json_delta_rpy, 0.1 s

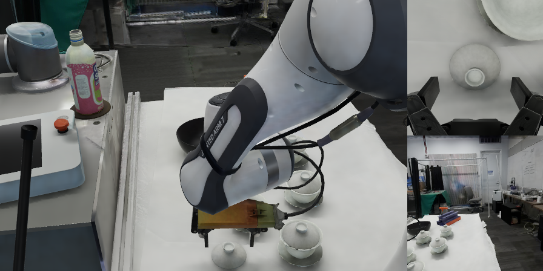R 390 209 37, 0 0 -100, 4 -100 0, 85. Camera -253 203 732, 83 6 -55, 5 -100 -4

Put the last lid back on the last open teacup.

{}
